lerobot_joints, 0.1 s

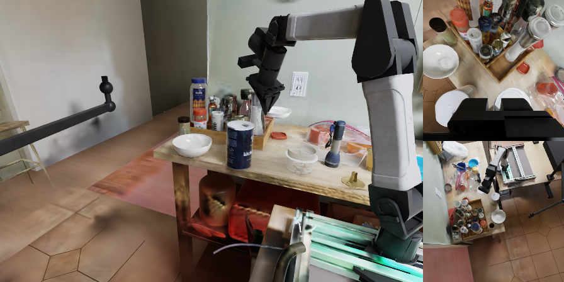R joints -10 110 110 -63 8 -2, 414 -98 170, 42 -21 -88, -20 -97 14, 2. Camera -39 482 363, 73 -57 -38, -62 -79 0
{"j1.pos": -9.9, "j2.pos": 109.7, "j3.pos": 109.8, "j4.pos": -63.1, "j5.pos": 7.8, "j6.pos": -2.2, "grip.pos": 2}

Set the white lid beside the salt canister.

{"j1.pos": -0.3, "j2.pos": 106.3, "j3.pos": 110.9, "j4.pos": -68.7, "j5.pos": 10.2, "j6.pos": 0.8, "grip.pos": 0}
